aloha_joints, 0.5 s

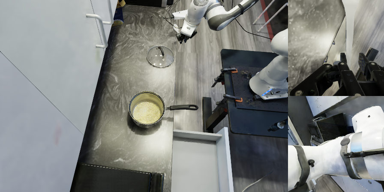R joints -102 60 75 -129 -85 119 -90, 470 -272 -11, 7 -16 -99, -93 -38 0, 27. Camera 667 629 939, 3 -45 -89, -100 -7 1
[-1.788, 1.044, 1.311, -2.244, -1.484, 2.076, -1.569, 0.31]

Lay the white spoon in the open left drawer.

[-1.761, 1.049, 1.298, -2.218, -1.484, 2.072, -1.571, 0.31]
